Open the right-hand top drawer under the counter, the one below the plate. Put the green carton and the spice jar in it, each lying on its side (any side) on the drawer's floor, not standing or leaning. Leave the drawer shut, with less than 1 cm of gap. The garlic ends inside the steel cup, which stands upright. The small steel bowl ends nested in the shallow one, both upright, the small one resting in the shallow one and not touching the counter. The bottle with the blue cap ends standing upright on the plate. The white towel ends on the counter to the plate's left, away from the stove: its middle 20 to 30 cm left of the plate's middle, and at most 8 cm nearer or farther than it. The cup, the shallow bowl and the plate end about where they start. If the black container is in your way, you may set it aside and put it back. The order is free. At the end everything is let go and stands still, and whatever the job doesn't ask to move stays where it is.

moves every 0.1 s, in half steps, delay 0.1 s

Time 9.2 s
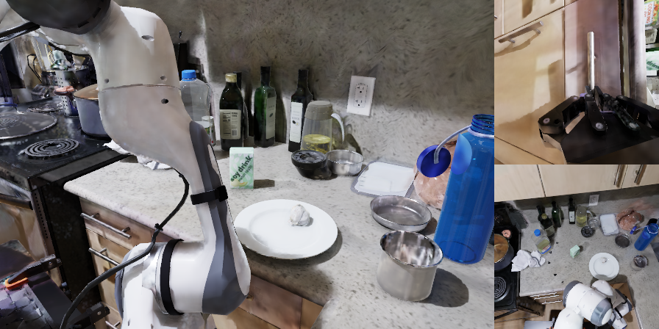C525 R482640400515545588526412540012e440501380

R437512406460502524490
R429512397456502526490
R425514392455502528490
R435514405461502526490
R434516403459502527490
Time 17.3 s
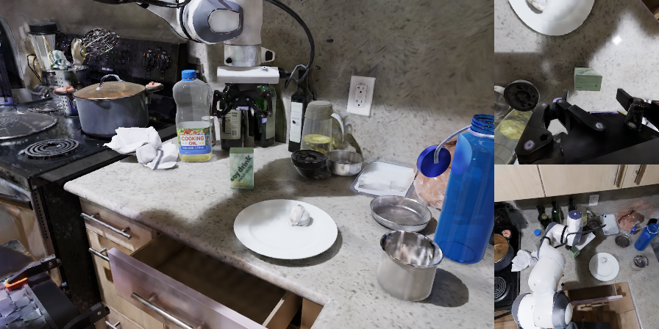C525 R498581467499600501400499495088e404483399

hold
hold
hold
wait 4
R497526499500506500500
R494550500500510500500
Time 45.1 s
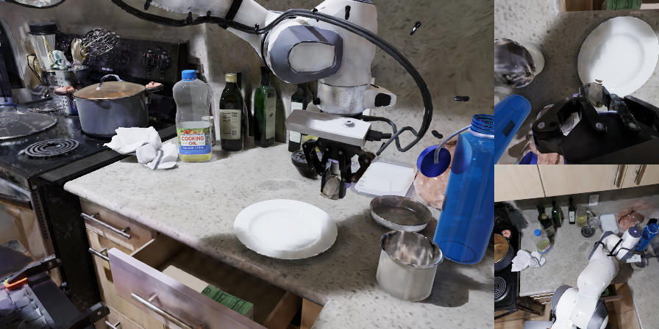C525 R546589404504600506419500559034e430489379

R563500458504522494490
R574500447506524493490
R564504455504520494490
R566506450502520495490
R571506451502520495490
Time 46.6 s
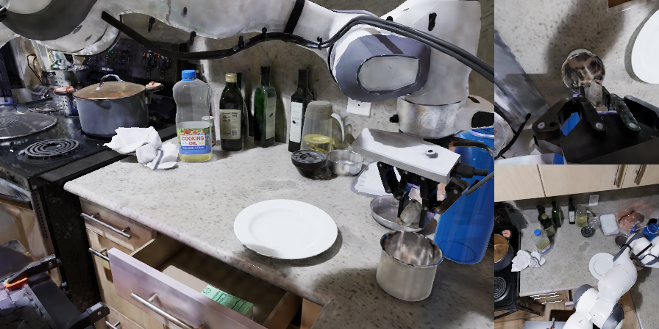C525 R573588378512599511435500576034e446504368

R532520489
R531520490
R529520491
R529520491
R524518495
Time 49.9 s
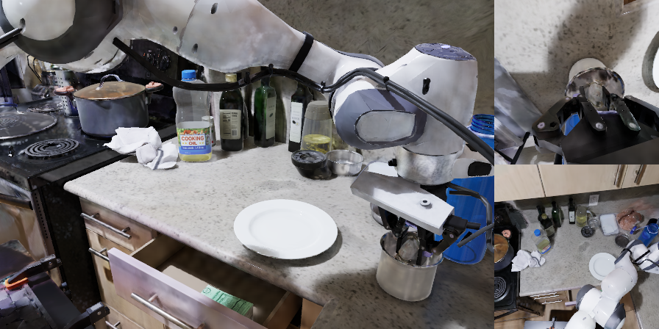C525 R572604375511599511438499578033e448509368

R491522499
R493522498
R495520498
R497516497
R497512497
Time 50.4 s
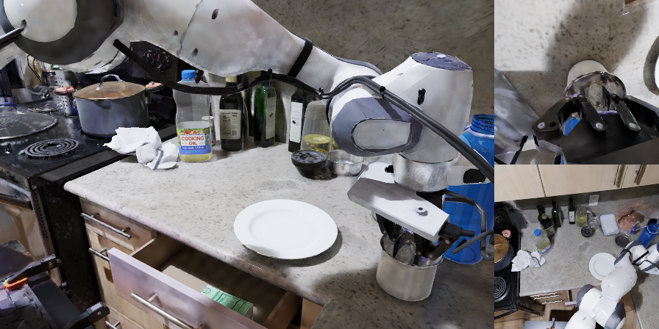C525 R571607375511599511438499578033e448509368

R497508499500496496490
R497506499500496496490
R497506497500496496490
R497506497500496496490
R495504498
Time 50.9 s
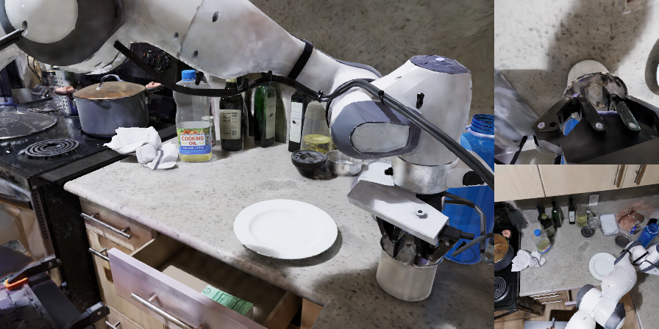C525 R572608375512599511438499578033e448509368

R493500498
R494496500
R493494503
R493494503
R494494502
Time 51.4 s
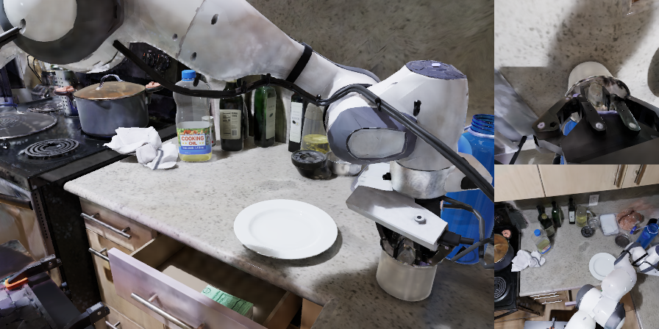C525 R571609374513598511437500577033e448509368

R498496501
hold
hold
hold
hold
R502500499498500501517
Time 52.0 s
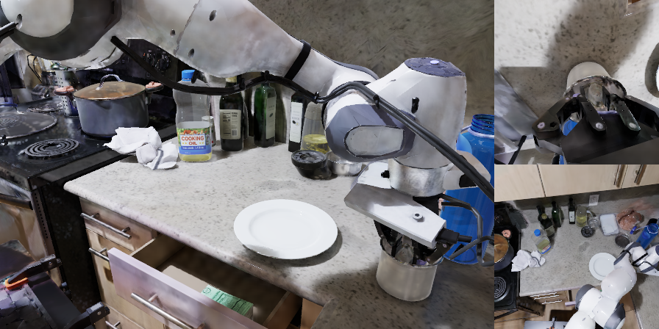C525 R571608375513598512437499577033e448508368

R502500499498500501517
R502500499498500501517
R502500499498500501510
hold
hold
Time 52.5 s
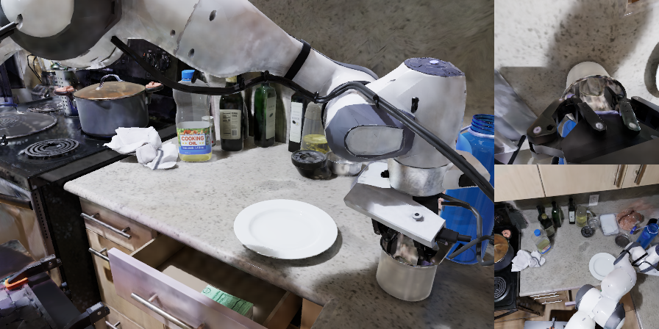C525 R571608375513598512437499577051e448508368

hold
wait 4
R501462497
R500424500
R496402517501506497500
R489392532505512496500
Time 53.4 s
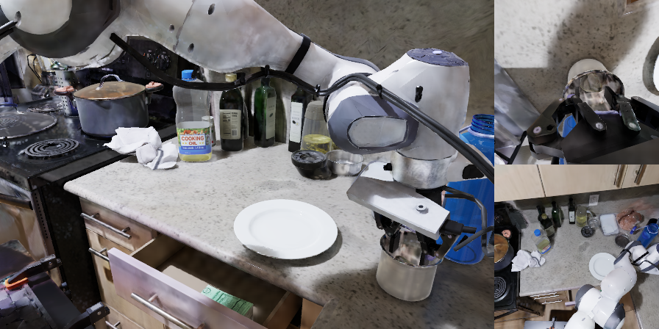C525 R572601375514598511437500577051e446505369

R479412556506520493500
R468438573508524493500
R463464570508524493500
R463480575509526490495
R461486576511530489495
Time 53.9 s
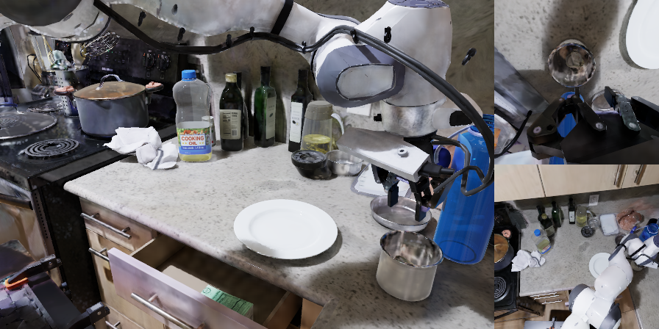C525 R571587389522597514447500585050e441498372

R460486580512532487500
R464488557511524489500
R463486560512526491500
R466484561513528489500
R466480571515532488500
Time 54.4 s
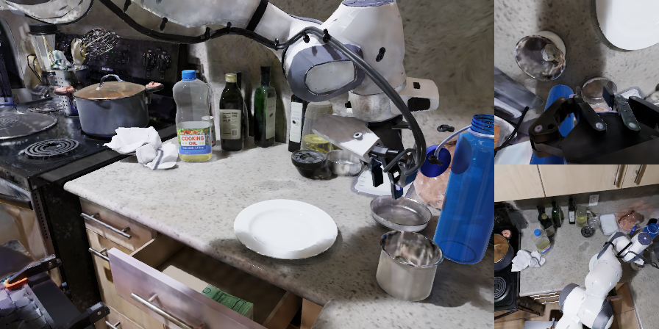C525 R569585403531594515461499592045e435493378

R467486558513524490500
R468488562513522490495
R472490565513522489495
R475490574514524486500
R477494556511518489500
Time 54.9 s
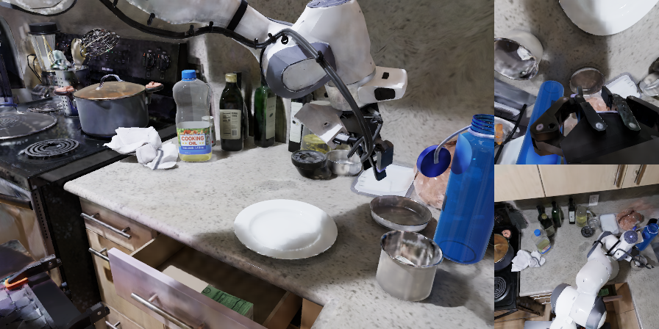C525 R566582418540590516474495596040e430491383

R481500561511516489500
R488502563511514489500
R492506574510514487500
R497508557509510490500
R503518561506508489500
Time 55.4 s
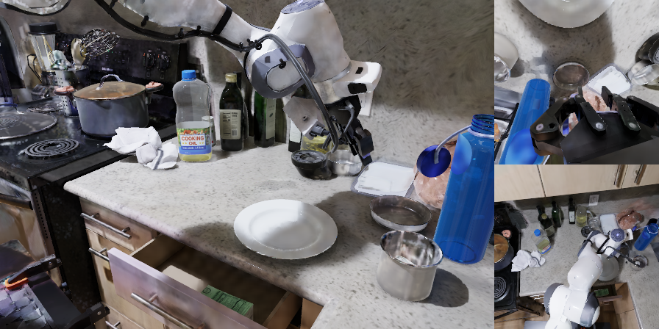C525 R564581433547586518480491597040e427491389

R513522566506508487500
R519524576507506484500
R519520565505506485500
R524520572505504485495
R528520577507504484495
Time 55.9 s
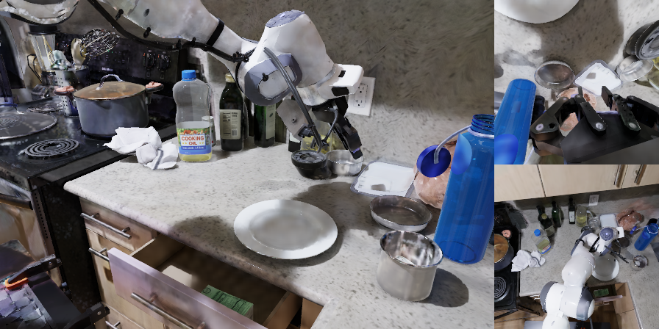C525 R564583444552583520481489598040e427495394

R532520586506504483500
R528518571505504485500e510560543
R528520573505504485500
R531520578507506484500
R531520585509506484500
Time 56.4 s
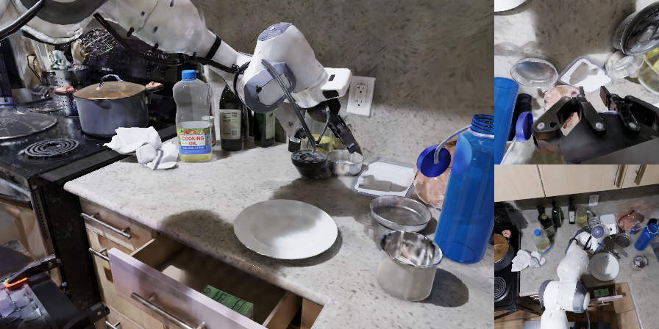C525 R566585459559578522481487597035e427504401

R528518573507504484500
R528520566508504486500
R528518556506504487500
R528514549506504489500
R526512544506504489500
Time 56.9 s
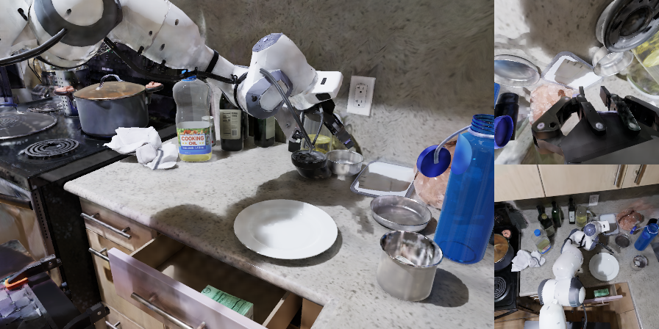C525 R568587471564574523482486597035e428512407

R521512537505502491500
R520512529505502491500
R518512525505502491500
R519510521505504491500
R516510519504504494500
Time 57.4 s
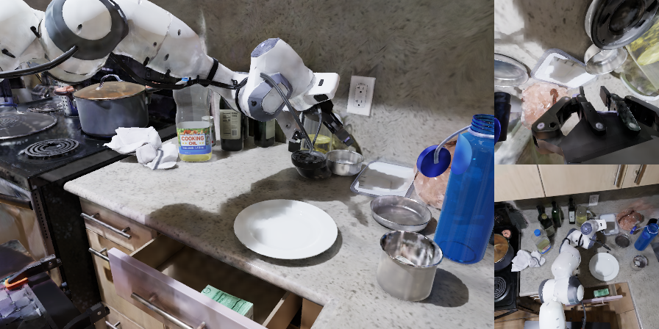C525 R570588478567571524481485597035e428518409

R516510519504504494500
R515510516504502494500
R512512508
R512512502
R512510497
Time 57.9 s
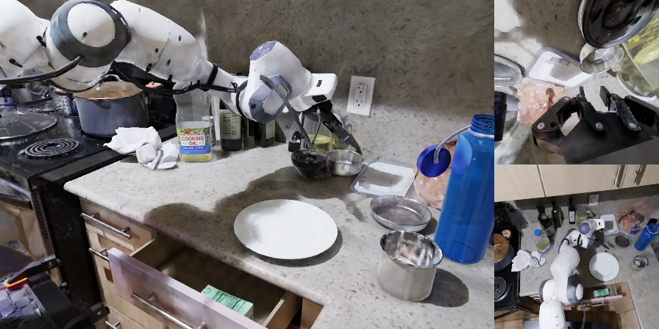C525 R570589481568569524481485597035e429522410

R512508497
R512506497
R510508498
R507506497
R506504498
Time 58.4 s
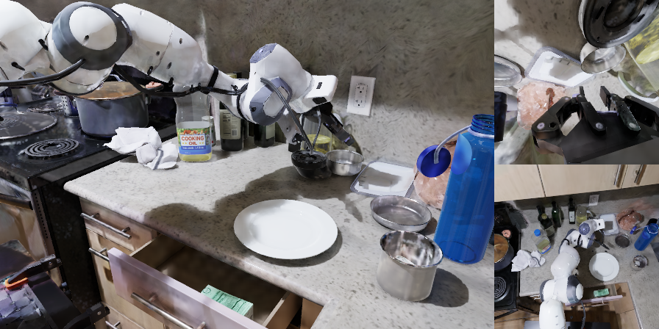C525 R571590480569568524482484597035e429523410

hold
hold
hold
hold
hold
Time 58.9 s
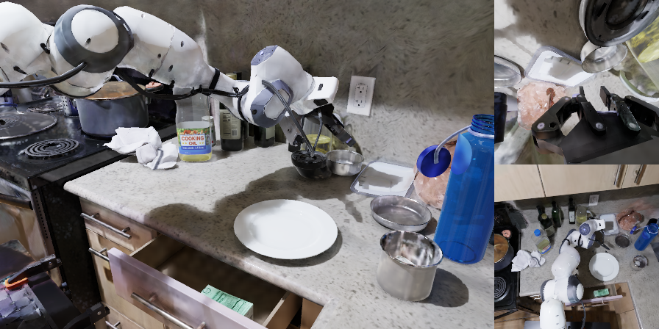C525 R572590480569568524482483597035e430525410

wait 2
R503526503
R510554505
R517574506501500502495
R520580507501500502495
R519562510
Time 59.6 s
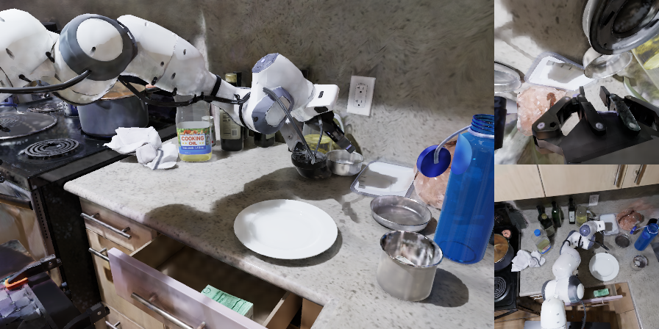C525 R573598480569569523482484597030e431529410

R518548512
R517536515
R514532514
R511528511
R510526509
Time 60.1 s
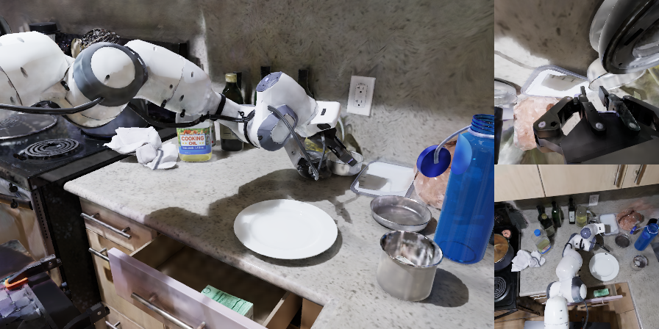C525 R575606481569568524482484597030e435539408

R509522507
R509520507
R509518505
R509518505
R508514503
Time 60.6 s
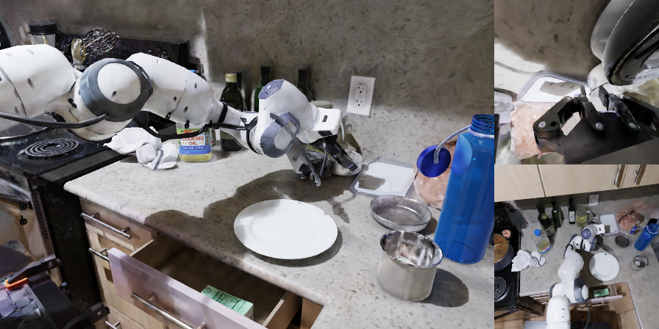C525 R576610482569568525482483597030e436545407

R507510502
R506504500
R504500499
R503498497
R503498497
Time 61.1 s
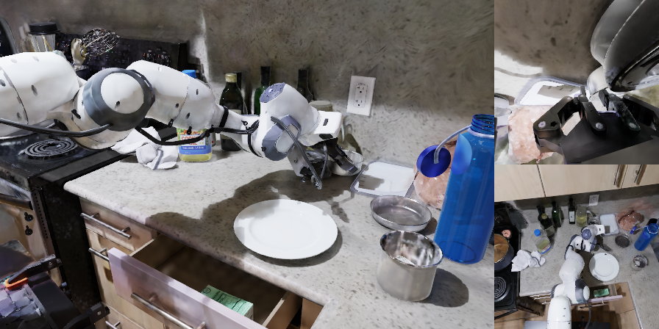C525 R577611482569568526482482597030e437548405

R503500497
R503500497
R503502497
hold
hold
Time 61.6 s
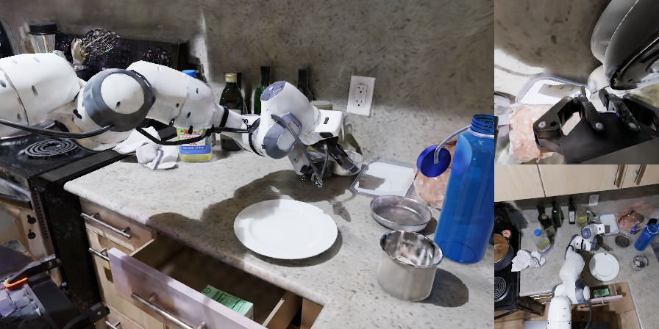C525 R577611482569569524482483597030e437548405

hold
hold
hold
R498500501500500500470
R498500501500500500470
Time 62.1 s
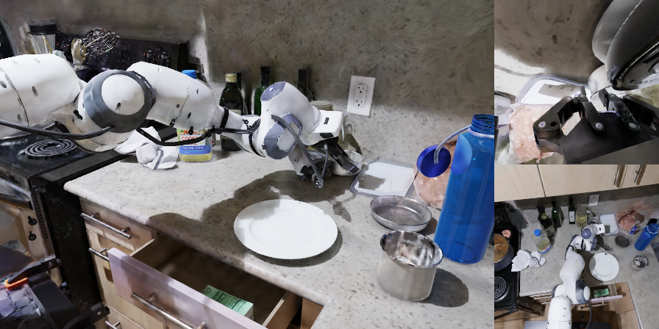C525 R577611482569568524482483597028e438549405

R499500498500500500473
R499500498500500500483
R497500499500500500493
R498500501500500500495
R500500500500500500495
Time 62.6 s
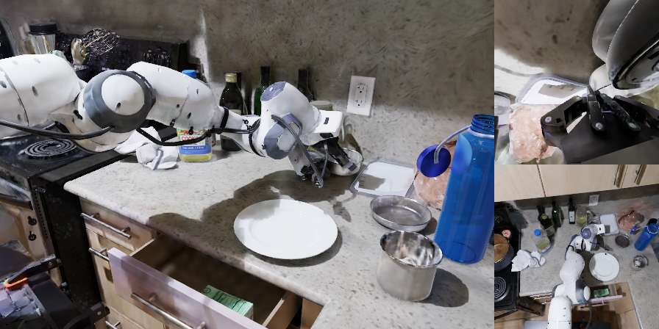C525 R577611482569568524482483597005e438549405

R498500501500500500495
hold
R498500501
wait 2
R503488492492500501495
R509476484482500503495
R517468472479500502495
R524462463482502503495
R529464448488504503495
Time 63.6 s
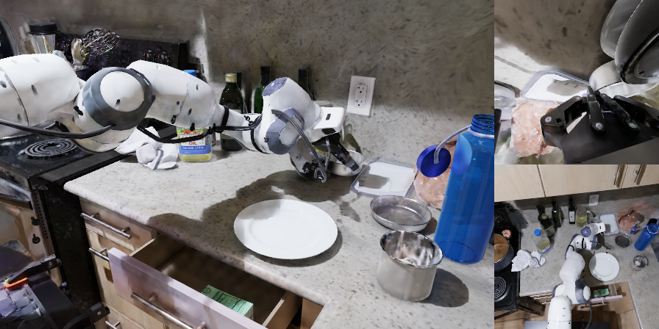C525 R579609479569570519482492598005e438547404

R532468434493506503495
R527472416496510501495
R520476402497514503495
R509478415497512503495
R496478413497514503495
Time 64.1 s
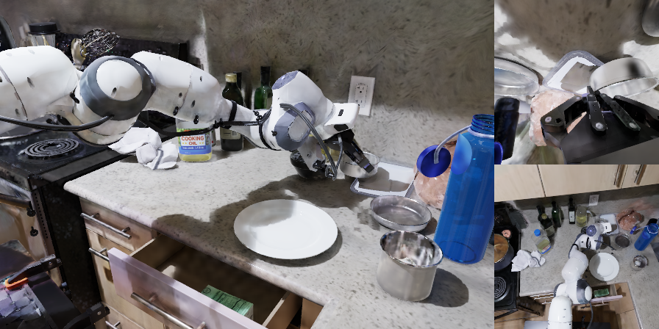C525 R585605465570571512489494599005e439542403

R487478413499516503495
R482478406499520503495
R480482428501516504495
R480482426503518503495
R479482420505520502495
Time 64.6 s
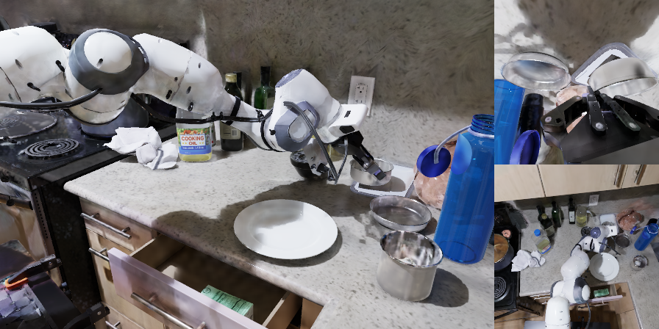C525 R586603450570571503499496600005e437533405

R481480409505524502495
R482482427505518502495
R484482427505518502495
R485484422505518502495
R488484419505518502495
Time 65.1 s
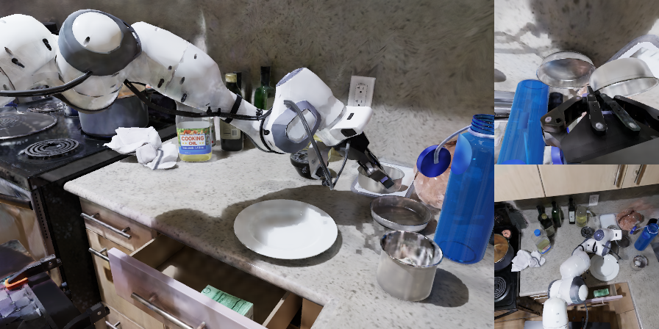C525 R586601435570571495511497599005e435527406

R494488419504516500495
R497490426506514500495
R499494438506510500495
R500494455506508500495
R503496464507504502495
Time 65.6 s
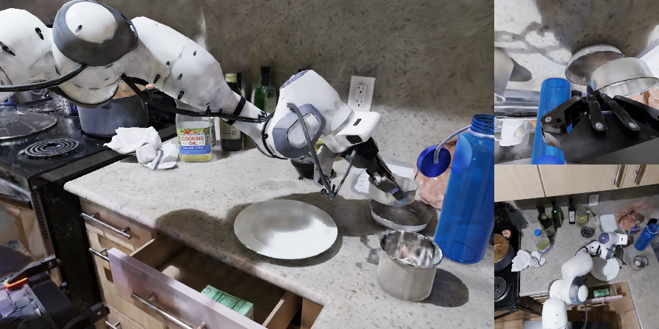C525 R587601421569571488519497598005e435524405

R504496473507502502495
R506496478506500500495
R507496484506500500495
R505498490507498502495
R505500491507496502495
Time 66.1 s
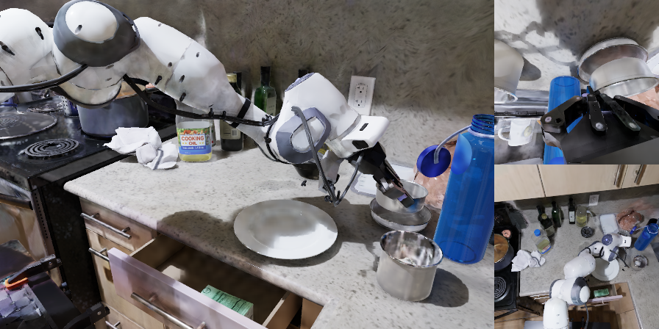C525 R589601415569571486522497598005e436524404

R506502493507496502495
R507500495506496500495
R506498500506496500495
R505496507506494500495
R502496510506494500495
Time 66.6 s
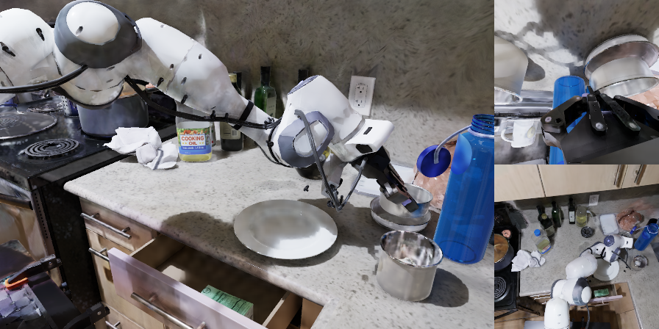C525 R590602412569571486523497597005e437524403

R502496510504494500495
R502496510505494502495
R502496510505496502495
R502494510504496500495
R503492507
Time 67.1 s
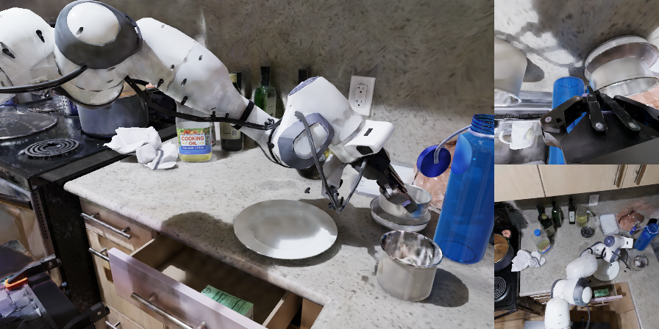C525 R590602413569572488521496598005e437524402

R502494506
hold
hold
hold
hold
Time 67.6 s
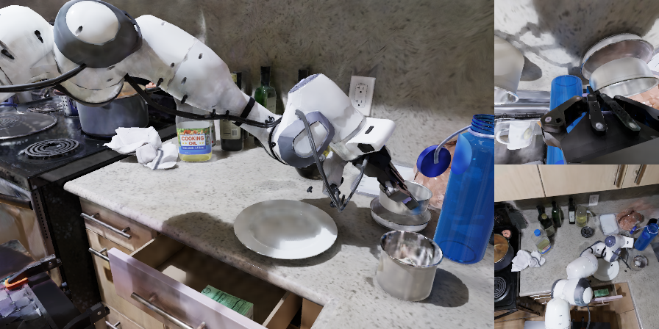C525 R590602414569572490520495598005e437524402

hold
R498516501
R499526503
R497532503
R500528500
R502528499
R504526499
R504526499
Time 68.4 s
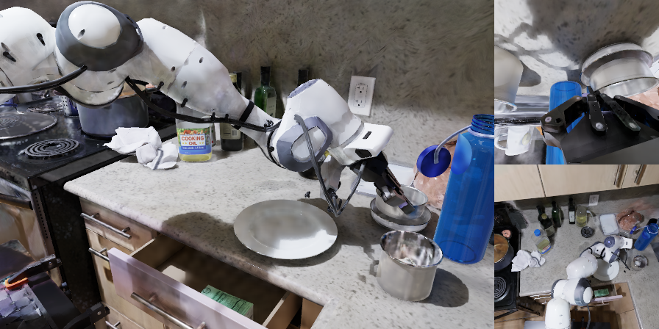C525 R589605414568573490520495598005e438525402

R504526500
R504528500
R506524500
R506518500
R508512499
